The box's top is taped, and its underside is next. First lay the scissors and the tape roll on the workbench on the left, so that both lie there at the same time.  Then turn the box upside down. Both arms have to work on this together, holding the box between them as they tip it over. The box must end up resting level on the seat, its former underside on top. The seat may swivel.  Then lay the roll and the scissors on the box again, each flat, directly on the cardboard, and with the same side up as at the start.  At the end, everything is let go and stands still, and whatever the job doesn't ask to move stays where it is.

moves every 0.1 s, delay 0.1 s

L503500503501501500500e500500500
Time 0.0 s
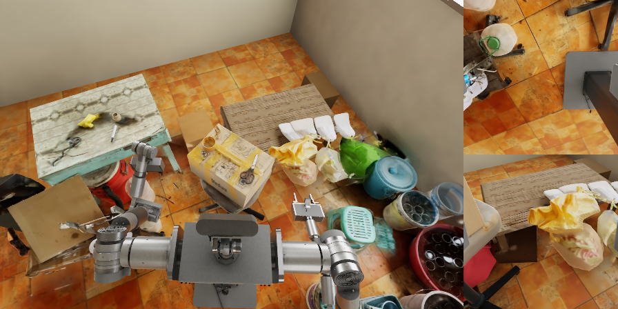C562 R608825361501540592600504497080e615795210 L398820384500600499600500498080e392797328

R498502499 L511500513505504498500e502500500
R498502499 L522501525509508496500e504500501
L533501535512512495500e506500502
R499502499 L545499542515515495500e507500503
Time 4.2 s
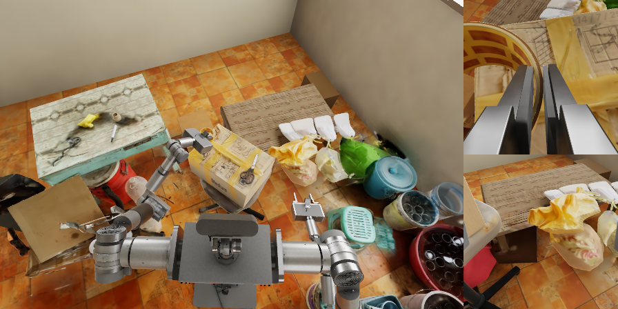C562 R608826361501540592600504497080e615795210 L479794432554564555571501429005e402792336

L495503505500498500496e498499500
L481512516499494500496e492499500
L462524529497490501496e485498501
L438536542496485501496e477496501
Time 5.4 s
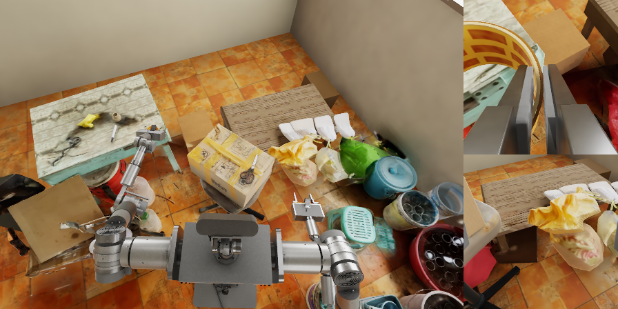C562 R608826361501540592600504497080e615795210 L382833469505569572600498495005e374786334

L395519493500483502496e476490496
L401513485501484502496e477490495
L375514476503479501496e472487493
L358514461502476502496e468484491
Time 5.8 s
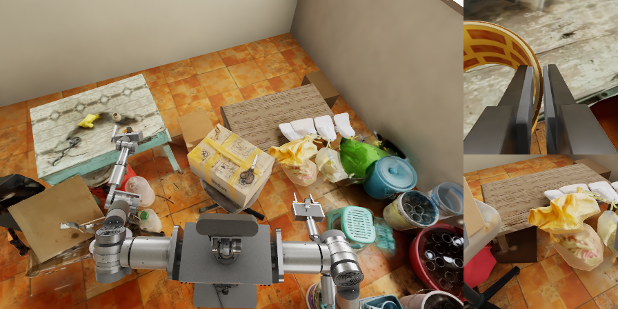C562 R608826361501540592600504497080e615795210 L330842464482568571597499525005e364782332

L379508459503480502496e472485492
L404504461503484501496e478487493
L430500468502488501496e484490495
L459499481501493501496e490493497
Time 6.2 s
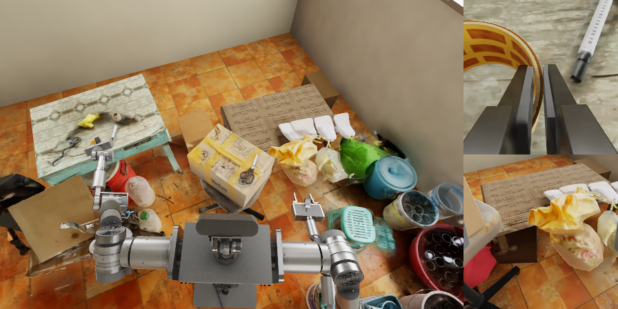C562 R608826361501540592600504497080e615795210 L290846449464565567588500547005e355778329

L483498493e495496500
L496498499
hold
L499498501
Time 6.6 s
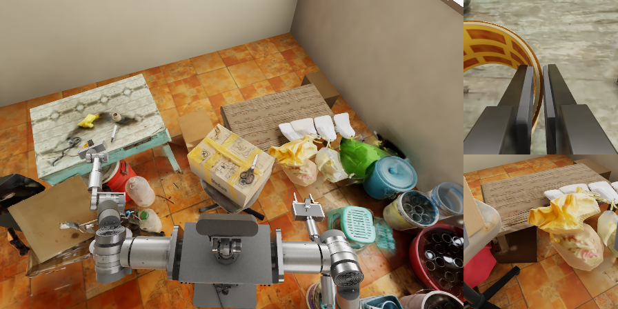C562 R608826361501540592600504497080e615795210 L285846447462565566587500549005e353777328

L499498501
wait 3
L500500500
L500501500
L500502500
L500503500
L500503500
L501503500
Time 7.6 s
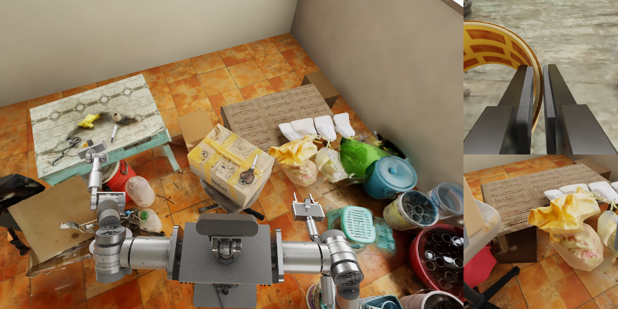C562 R608826361501540592600504497080e615795210 L285846447462565566587500550005e353776329

L500503500
L501503500
L501502500
L501503501
